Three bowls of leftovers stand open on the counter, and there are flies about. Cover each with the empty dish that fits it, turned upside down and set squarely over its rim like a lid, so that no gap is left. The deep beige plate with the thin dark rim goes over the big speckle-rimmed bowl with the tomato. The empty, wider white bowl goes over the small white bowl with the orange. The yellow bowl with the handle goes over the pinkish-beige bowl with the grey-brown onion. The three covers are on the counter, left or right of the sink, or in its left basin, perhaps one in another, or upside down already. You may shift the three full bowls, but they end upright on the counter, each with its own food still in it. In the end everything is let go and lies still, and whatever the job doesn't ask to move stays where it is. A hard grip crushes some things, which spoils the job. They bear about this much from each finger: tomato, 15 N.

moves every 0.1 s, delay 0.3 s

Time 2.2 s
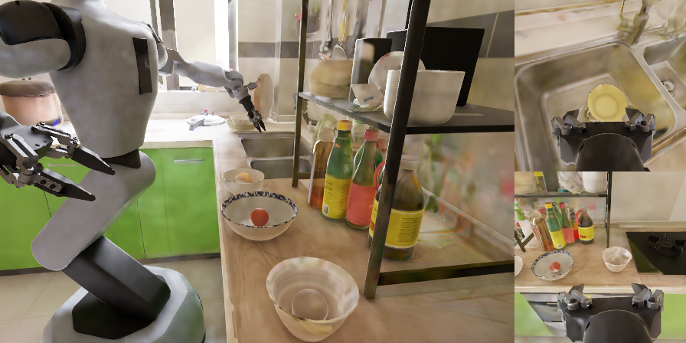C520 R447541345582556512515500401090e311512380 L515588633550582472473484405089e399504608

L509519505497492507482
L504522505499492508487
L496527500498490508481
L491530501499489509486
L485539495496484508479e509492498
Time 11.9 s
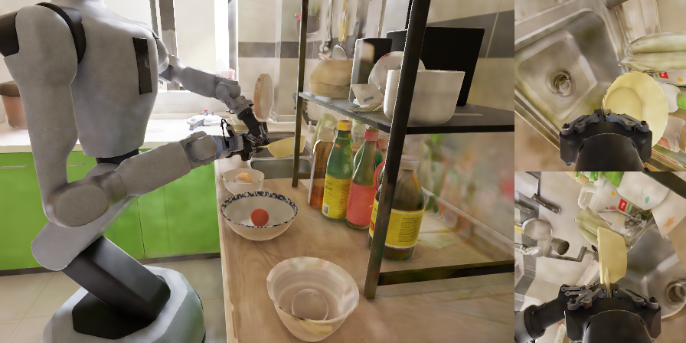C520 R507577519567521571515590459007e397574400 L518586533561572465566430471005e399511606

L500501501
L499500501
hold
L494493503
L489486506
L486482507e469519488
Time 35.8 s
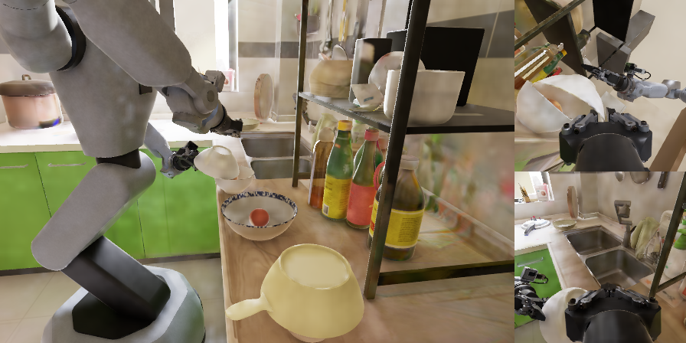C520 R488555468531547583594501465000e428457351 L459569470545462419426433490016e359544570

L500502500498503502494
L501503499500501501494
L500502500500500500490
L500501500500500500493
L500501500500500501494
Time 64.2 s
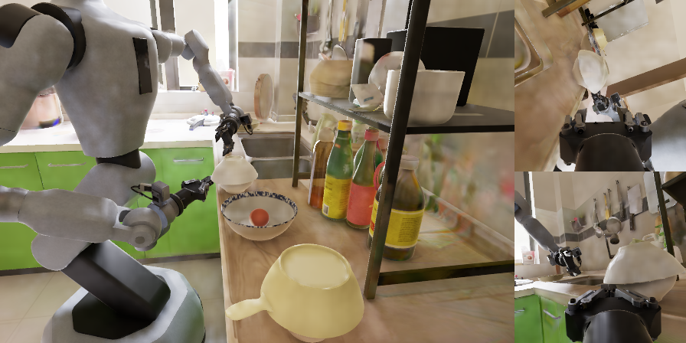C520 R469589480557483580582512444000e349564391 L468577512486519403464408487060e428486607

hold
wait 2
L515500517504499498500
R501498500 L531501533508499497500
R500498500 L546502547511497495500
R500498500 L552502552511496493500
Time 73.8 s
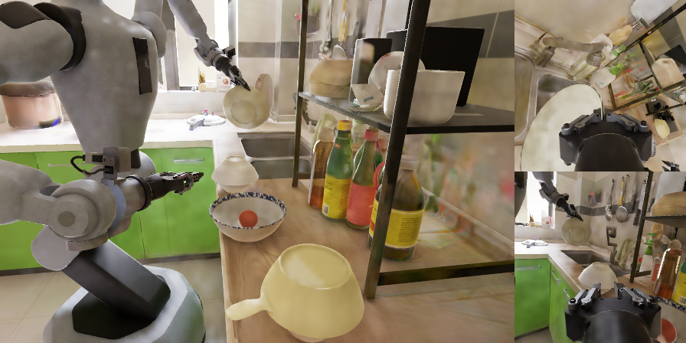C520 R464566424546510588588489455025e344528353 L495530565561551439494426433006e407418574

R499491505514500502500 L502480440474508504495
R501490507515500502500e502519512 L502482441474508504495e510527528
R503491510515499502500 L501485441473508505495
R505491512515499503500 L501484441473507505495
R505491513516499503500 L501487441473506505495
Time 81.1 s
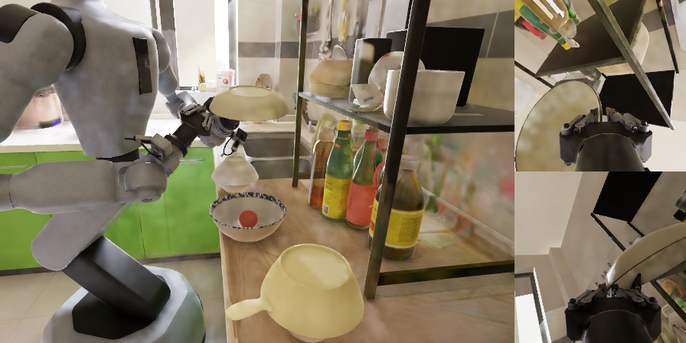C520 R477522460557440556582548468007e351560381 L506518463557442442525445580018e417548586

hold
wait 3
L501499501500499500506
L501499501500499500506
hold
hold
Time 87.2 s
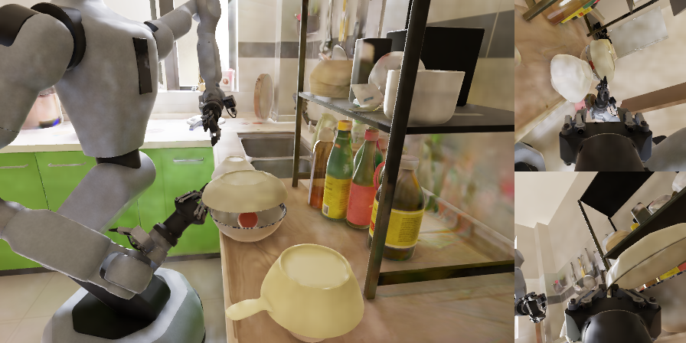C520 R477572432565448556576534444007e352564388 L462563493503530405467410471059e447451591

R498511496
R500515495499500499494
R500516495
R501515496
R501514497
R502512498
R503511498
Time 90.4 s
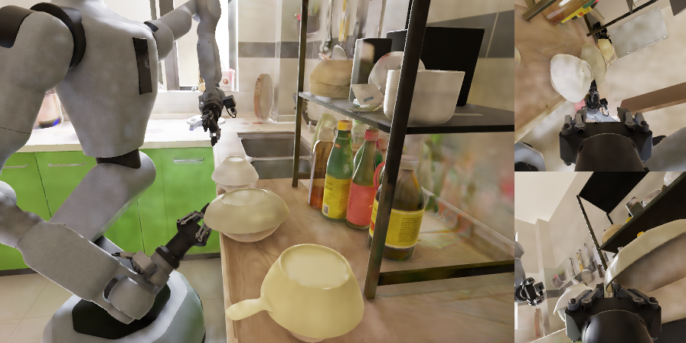C520 R477587429564449557576532443015e359567390 L462563493503530405467410471059e447451591

R495508503492498504506
R495506504494498503505
R496503503496498502500
R498500503
R499499503
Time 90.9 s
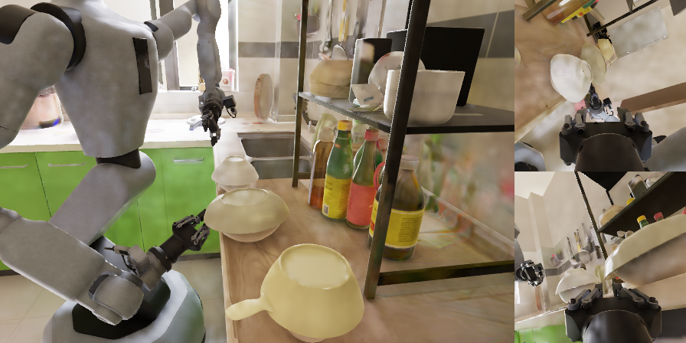C520 R475592429567465565574530440019e354563383 L462563493503530405467410471059e447451591

R499499503
R499499502
R499499502
R499499502
R499499502
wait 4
R503499501495505500494
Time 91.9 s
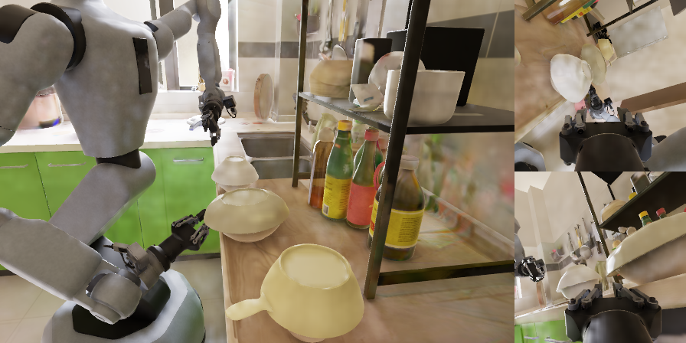C520 R475593430566467567575529441020e353561382 L462563493503530405467410471059e447451591

R506499501491510500494
R507495501489513500489
R509494501488515500492e469496525
R507491502489513499493e472499532
R507490499492512499500
R505490497495507499496
R502490499498503499500
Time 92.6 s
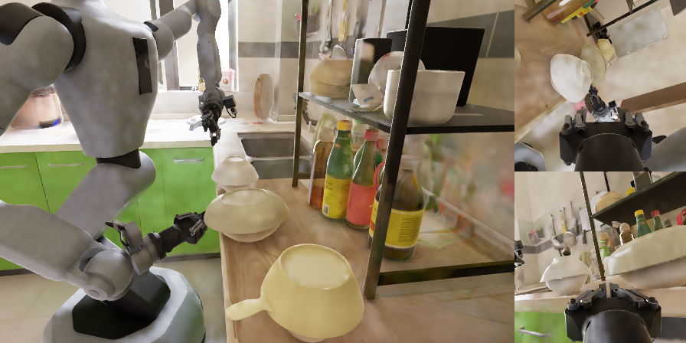C520 R478593431579480558561518423006e343558386 L462563493503530405467410471059e447451591

R502491498e496501510
R501492498e497502511
R502492498
R502494498
R501496499
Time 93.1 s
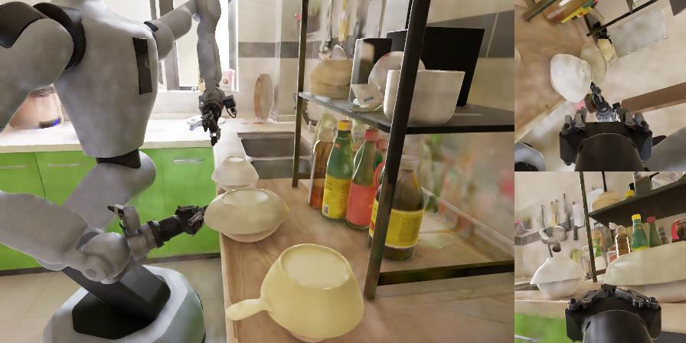C520 R480590430584484552554512417000e337558394 L462563493503530405467410471059e447451591

R501497499
R501498499
R501498498
R501498498
R501499499
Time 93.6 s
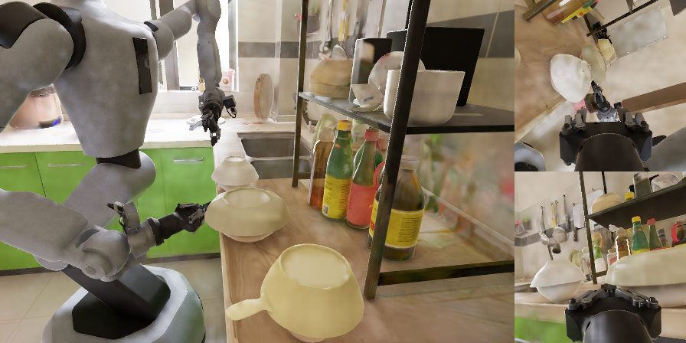C520 R480588430584483552554512417000e336558395 L462563493503530405467410471059e447451591

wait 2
R501499499
R500498499
R497501500
R493504500
R482505498501499501514e488495511
R473506496500499501506e482491513
R466502491498501503519
R463495488496502504514
R463488483489503509540
R465484480484504513539e453444503
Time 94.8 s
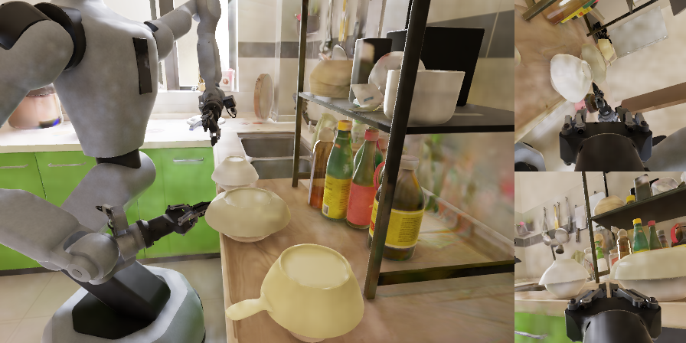C520 R472589429584484552554512417008e331554398 L462563493503530405467410471059e447451591

R472481485486503511540e463451507
R480485488489503509529
R490492494494501505517
R496497500498500501507
hold
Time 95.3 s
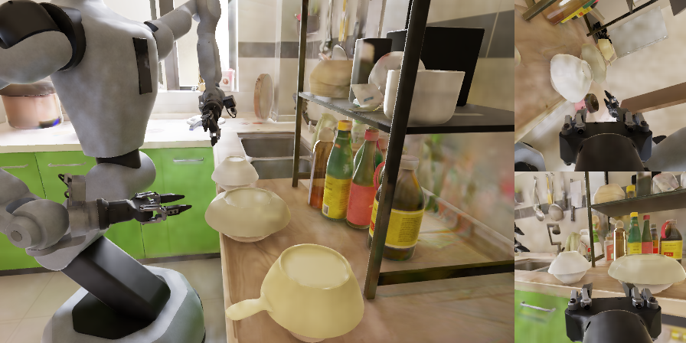C520 R456583420588509547547504412063e313534399 L462563493503530405467410471059e447451591

R499502501
hold
hold
hold
hold
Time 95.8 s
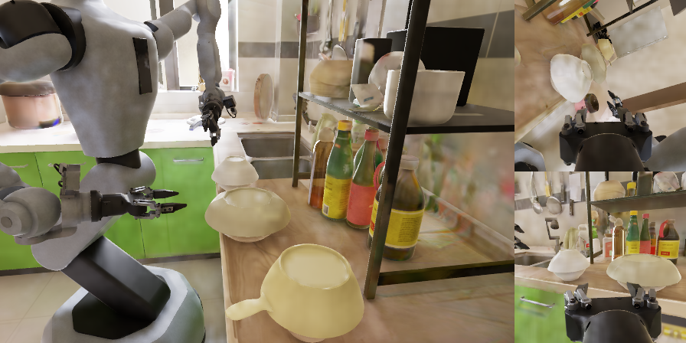C520 R454581419588512546546502411074e310529399 L462563493503530405467410471059e447451591

hold
hold
hold
hold
hold
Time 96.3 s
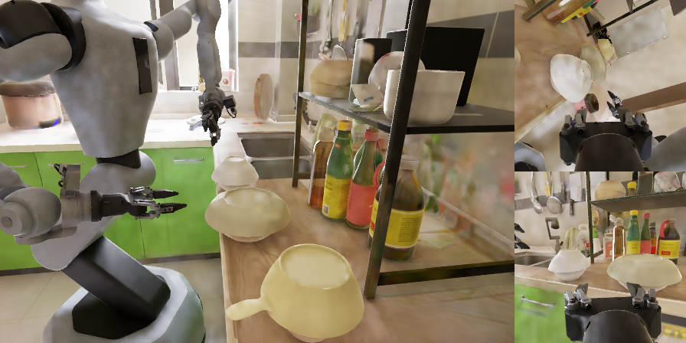C520 R454582419588512546546502411074e310529399 L462563493503530405467410471059e447451591

hold
hold
hold
hold
hold
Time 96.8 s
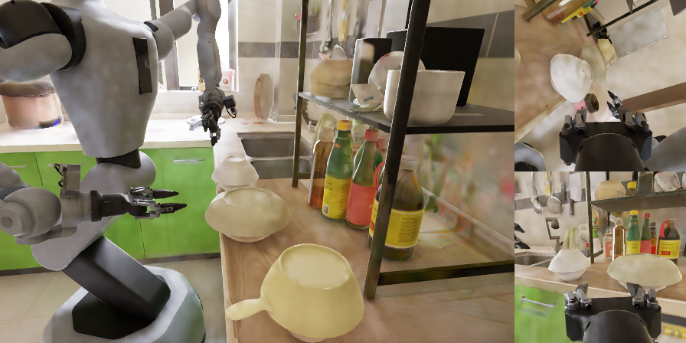C520 R454582419588512546546502411074e310529399 L462563493503530405467410471059e447451591

done
